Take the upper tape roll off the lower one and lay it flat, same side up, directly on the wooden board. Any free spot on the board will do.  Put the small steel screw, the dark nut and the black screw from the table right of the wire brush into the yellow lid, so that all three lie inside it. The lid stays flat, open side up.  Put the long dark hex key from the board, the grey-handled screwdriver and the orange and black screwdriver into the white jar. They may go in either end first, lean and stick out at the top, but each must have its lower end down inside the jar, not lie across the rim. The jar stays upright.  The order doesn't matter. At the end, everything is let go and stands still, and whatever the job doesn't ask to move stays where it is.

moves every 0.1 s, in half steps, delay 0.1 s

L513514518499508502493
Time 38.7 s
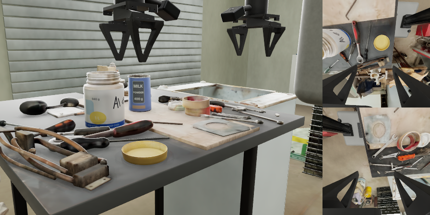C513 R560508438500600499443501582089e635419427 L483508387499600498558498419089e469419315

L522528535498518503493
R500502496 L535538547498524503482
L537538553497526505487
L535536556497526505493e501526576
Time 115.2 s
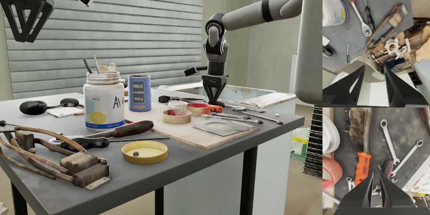C513 R544550490496600508549495587015e592463433 L437499379483598497515500401049e479397315

R503512504
R503508506
R501506510
R501504510
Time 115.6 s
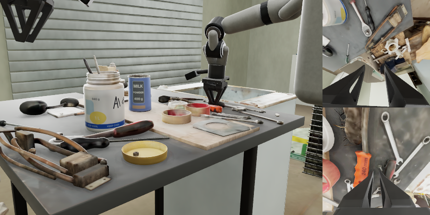C513 R545553489498600507550495586015e591464432 L437499379483598497515500401049e479397315

R503504511
R502502513
R503500511
R500496512
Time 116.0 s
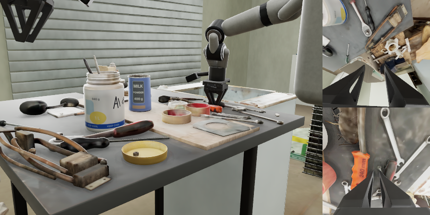C513 R545555489498600507550495586015e590464432 L437499379483598497515500401049e479397315

R501498510
R501496510
R502498508
R502498508
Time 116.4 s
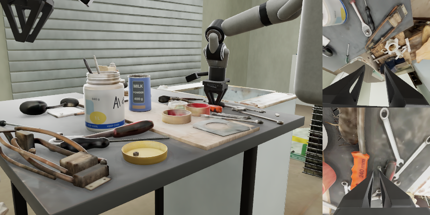C513 R545555490498600507550495586015e590464432 L437499379483598497515500401049e479397315

R502498508
R503498506
R503498504
hold
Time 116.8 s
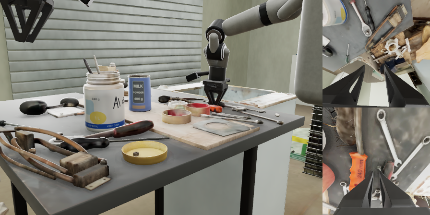C513 R546555491498600508550495586015e590464432 L437499379483598497515500401049e479397315

hold
R498496499
R498492499
R499492502
R502494501
R504498505
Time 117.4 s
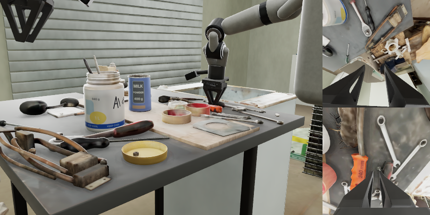C513 R545554491497600508550494587015e590463432 L437499379483598497515500401049e479397315

R507500504
R505502503
R507502504
R505502503
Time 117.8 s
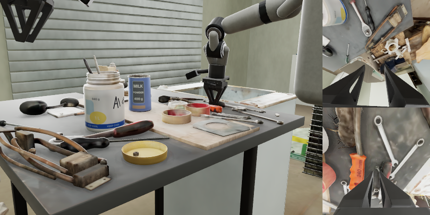C513 R545553492497600508550495586015e590462433 L437499379483598497515500401049e479397315

R503502502
R503502502
R504504500
R505504498
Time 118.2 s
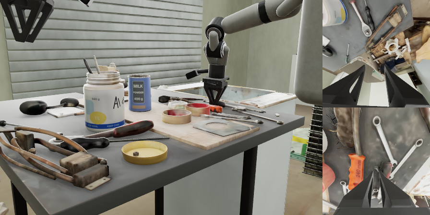C513 R545553493497600508550495586015e589462433 L437499379483598497515500401049e479397315

R505504498
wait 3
R504502500
R504504500
R505504503
R505506503
R504510500
R504510497
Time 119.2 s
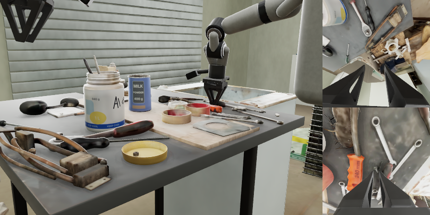C513 R546553493497600508550494587015e589462433 L437499379483598497515500401049e479397315

R504510497
R503510499
R504512497
R504510497
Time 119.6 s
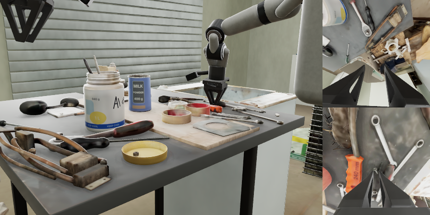C513 R546554493497600509550494587015e588462433 L437499379483598497515500401049e479397315

R504508497
R504506497
R502504497
R502504497500500500495
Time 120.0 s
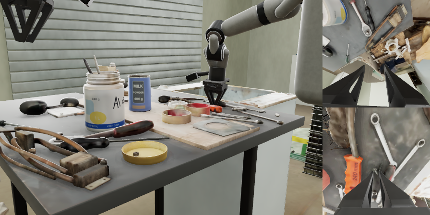C513 R546555493497600509550494587015e587462432 L437499379483598497515500401049e479397315

R502504497500500500495
R502504497500500500495
R504504497500500500495
R505504498500500500495
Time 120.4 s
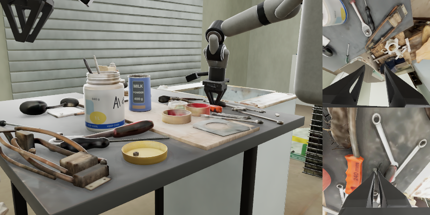C513 R545555493497600508550494587006e588462432 L437499379483598497515500401049e479397315

R505504498
R504502500
R504502500
R506502501
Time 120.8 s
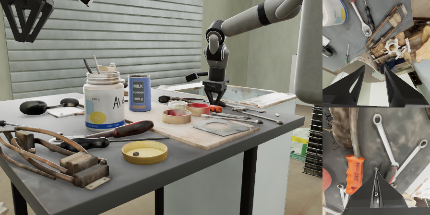C513 R545555493497600508549494587003e588463432 L437499379483598497515500401049e479397315

R504482500
R505462498
R504436497
R494424499
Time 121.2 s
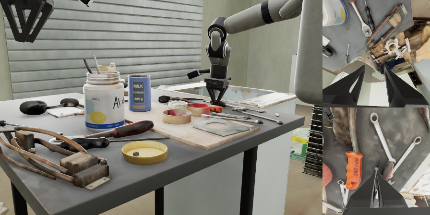C513 R547551493497600509550494586003e592462433 L437499379483598497515500401049e479397315

R496450500
R497476505
R494492499
R493494496
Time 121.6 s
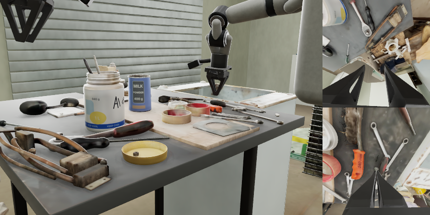C513 R547544493497600509550494586003e596460434 L437499379483598497515500401049e479397315

R493494496
R495494497
R495494497
R494496499
R494496499
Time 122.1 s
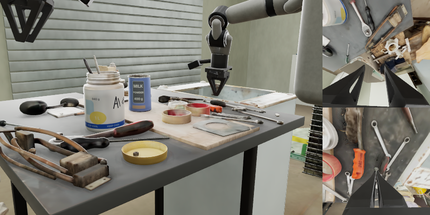C513 R547544492497600509550494586003e596460434 L437499379483598497515500401049e479397315

R496498500
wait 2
R489498499500496500500e496498500
R466496495506482501500e494498499
R427494482511464504500e490500497
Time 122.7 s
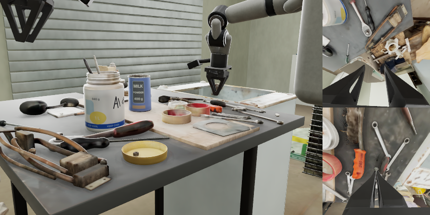C513 R546544492498600509548493587003e595460434 L437499379483598497515500401049e479397315

R389492461516444509500e489502496
R362490436516426512500e487500495
R345488400514412512500e485500494
R345488360512404511500e484500491
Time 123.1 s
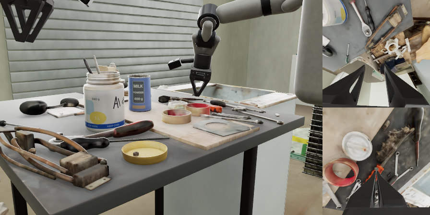C513 R525543482488598516508485598003e594460433 L437499379483598497515500401049e479397315

R356490319509396509500e484500491
R381494282505392507500e487500490
R420494263503392504500e489500491
R459494259499396502500e491500491
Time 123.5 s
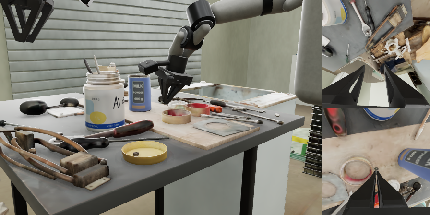C513 R500543443474596507441479578003e591460431 L437499379483598497515500401049e479397315

R495494272500404500500e493498492
R521492299501414498500e494498494
R536492334499428497500e496498495
R532490381498448499500e497498496
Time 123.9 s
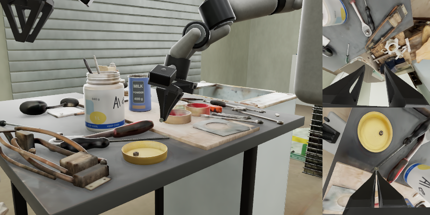C513 R500543403476597491407480532003e590460430 L437499379483598497515500401049e479397315

R521492434500470500500e498498499
R507496474502486501500e498498499
R497496496
R497496498
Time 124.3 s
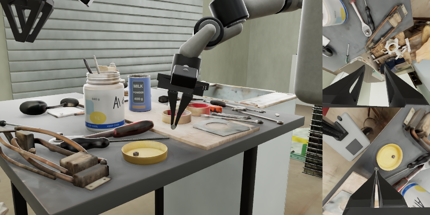C513 R505542387480597485402481509003e590460430 L437499379483598497515500401049e479397315

R497498496
R497498496
R499498497
hold
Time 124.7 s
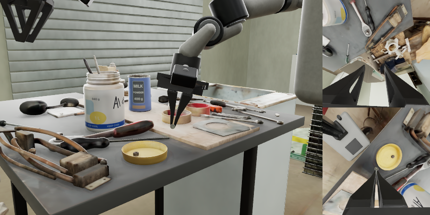C513 R505541387480597485402481508003e589460429 L437499379483598497515500401049e479397315

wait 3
R488510489
R475518479
R459530468
R455538457
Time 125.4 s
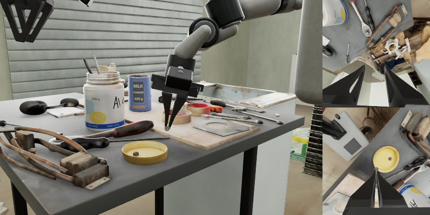C513 R501543384479597486402480506003e586462428 L437499379483598497515500401049e479397315

R468528466
R478526474
R482536483
R490534490
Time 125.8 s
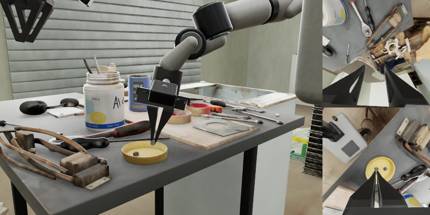C513 R495549379480597486402480506003e580467423 L437499379483598497515500401049e479397315

R494518490
R496510495
R498512499
R500508500500502500512
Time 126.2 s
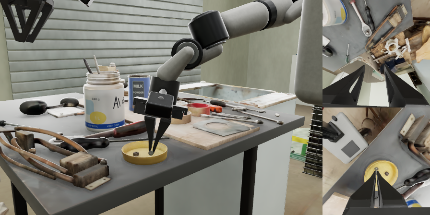C513 R494552378481597485402481506003e578469421 L437499379483598497515500401049e479397315

R498504499499502502512
R498502499499502502510
hold
R500504500
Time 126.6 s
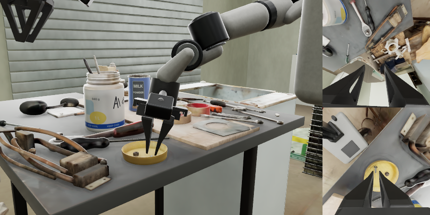C513 R494552378480597485402481506014e578469421 L437499379483598497515500401049e479397315

hold
hold
R504486505500504500500
R509470505498506499500
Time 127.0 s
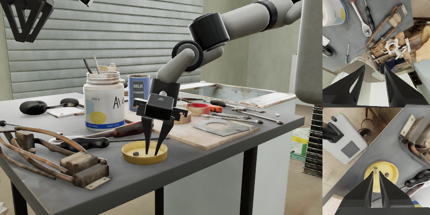C513 R494552377480597485402481507014e579470421 L437499379483598497515500401049e479397315

R527462513498518499500
R545468525497526496500
R540486522497518496500
R537492521497516496500
